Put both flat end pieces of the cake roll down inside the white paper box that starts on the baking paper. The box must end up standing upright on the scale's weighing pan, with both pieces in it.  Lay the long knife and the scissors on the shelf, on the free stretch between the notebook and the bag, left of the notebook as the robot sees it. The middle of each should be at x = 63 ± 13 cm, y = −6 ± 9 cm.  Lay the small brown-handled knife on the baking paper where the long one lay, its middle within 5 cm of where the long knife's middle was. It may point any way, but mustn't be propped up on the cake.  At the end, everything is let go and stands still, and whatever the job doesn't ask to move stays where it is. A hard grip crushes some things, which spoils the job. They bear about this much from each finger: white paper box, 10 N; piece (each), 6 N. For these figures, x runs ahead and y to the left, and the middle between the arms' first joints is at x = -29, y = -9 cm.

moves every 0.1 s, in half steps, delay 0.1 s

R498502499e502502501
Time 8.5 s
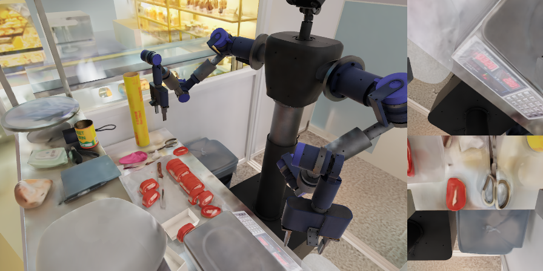C535 R441675551498600498444500583090e470665598 L576676356497600499403498523090e591665409

R500512493499502502500e509508504
R496524492497504505500e518514512
R491536492496506507500e527520521
R487546491496508509500e533522527
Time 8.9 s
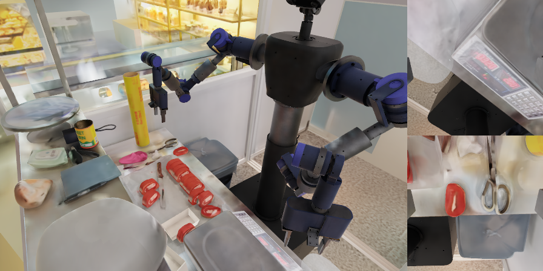C535 R439678550495600497446499584090e472666600 L576676356497600499403498523090e591665409

R483554493495510511500e538526533
R479560495495510514500e546528539
R477564499494510515500e552528545
R477568501493512517500e556526553
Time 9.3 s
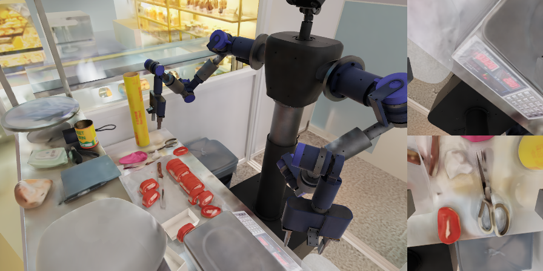C535 R433690550484599495454496589090e479670609 L576676356497600499403498523090e591665409

R478570507494512520500e563524557
R479568513493508522500e568522560
R482566516493508522500e572516565
R487564520493508522500e570510567
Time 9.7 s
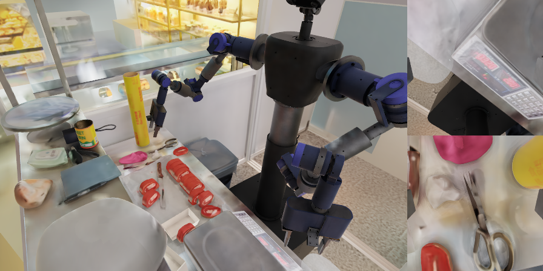C535 R426704553467594493462494592090e491675622 L576676356497600499403498523090e591665409

R490556522491506523500e574506569
R495550525491502523500e578500570
R502544526491500523500e578494570
R509538526491500523500e575486570
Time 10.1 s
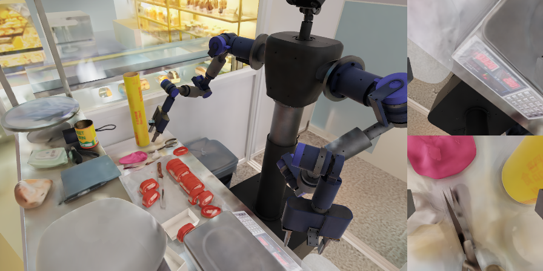C535 R421716559447584488467493594090e508674639 L576676356497600499403498523090e591665409

R516530526491496520500e574480569
R523524523490494518500e573476567
R531518519490492518500e569470562
R535510516490490518500e569466559
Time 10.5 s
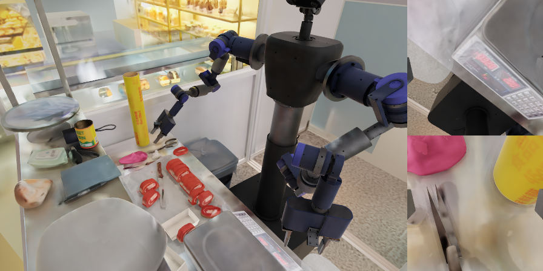C535 R424721563436575481465493593090e521670651 L576676356497600499403498523090e591665409

R539508514490490515500e565464554
R543504512489490512500e557462548
R545500509490490510500e553462543
R544498506492490509500e547464537
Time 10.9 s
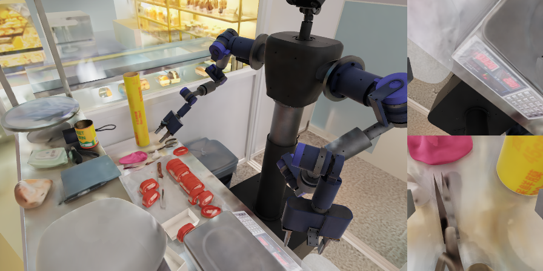C535 R432722566430564469457496590090e533661664 L576676356497600499403498523090e591665409

R543496505491490506500e541466532
R539494503492492504500e535470526
R533494501493494503500e528476519
R524496500496494502500e523482513
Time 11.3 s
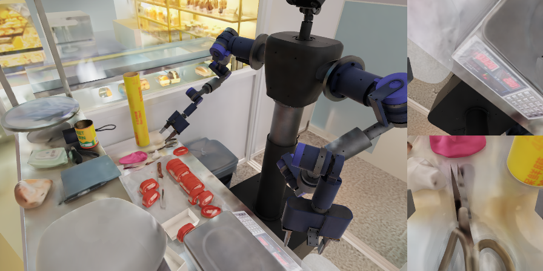C535 R439721566429560462451498587090e540656670 L576676356497600499403498523090e591665409

R516496501e515490506
R507498500e509496501
R504498498
R504496498
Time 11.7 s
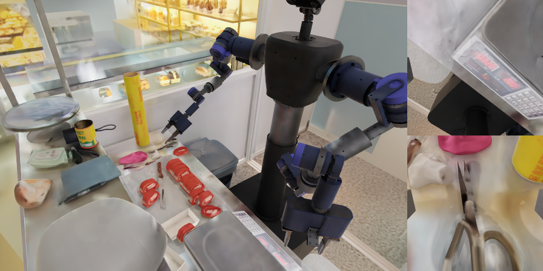C535 R441721566430559460449498586090e542654671 L576676356497600499403498523090e591665409

R503498499
hold
hold
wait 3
R496510495498502499460
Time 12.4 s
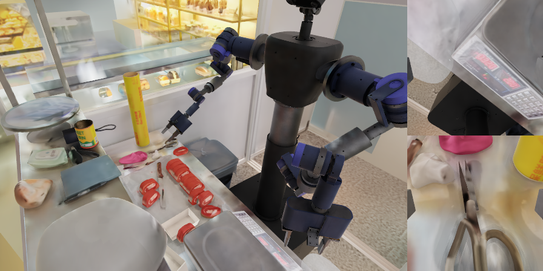C535 R442721566430559460449499586090e542654671 L576676356497600499403498523090e591665409

R492520490498502499460
R491522489500502500473
R488522489500502500490
R491518492
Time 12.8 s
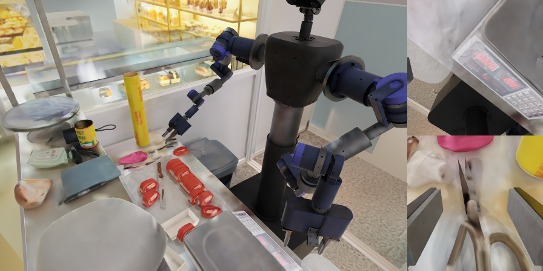C535 R440725564430559460451500587046e542657668 L576676356497600499403498523090e591665409

R491516492
R490520490
R490518493e504514483
R490518493e504514483
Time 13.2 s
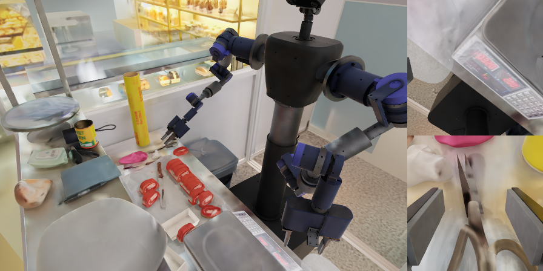C535 R438728563430559460451500587045e541660665 L576676356497600499403498523090e591665409

R488522492
R492514494
R493512496
R492516494
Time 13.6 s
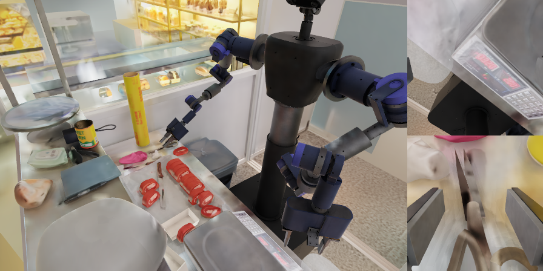C535 R436732562430559461451500587045e541662662 L576676356497600499403498523090e591665409

R491514496
R493512496
R497506498499500502460
R498502499499500502460
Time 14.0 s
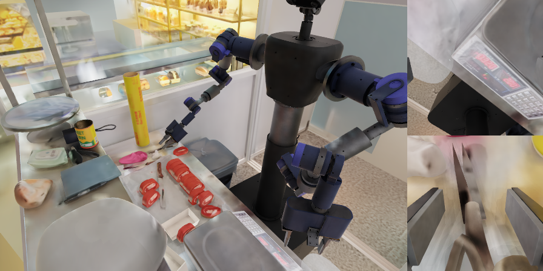C535 R434735561429558460451500587025e540664661 L576676356497600499403498523090e591665409

R500500500500500500474
R500500500500500500483
R500500500500500500483
R500500500500500500483
R500474500
R500446500
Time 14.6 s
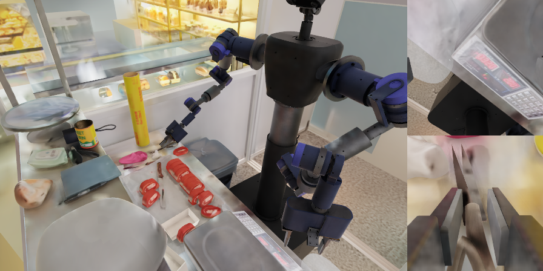C535 R435734560429558460451500587018e540664661 L576676356497600499403498523090e591665409

R499426477
R495414458
R494422433
R492434420
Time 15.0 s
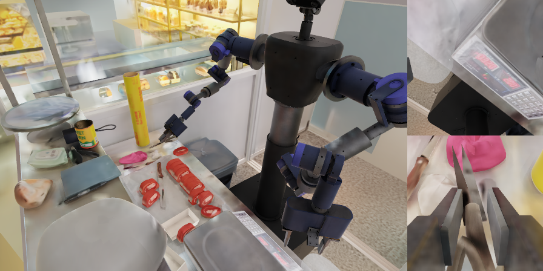C535 R434717553429559461451500587018e536666658 L576676356497600499403498523090e591665409

R492434412
R493436411e474556407
R490436411e472552399
R492434412
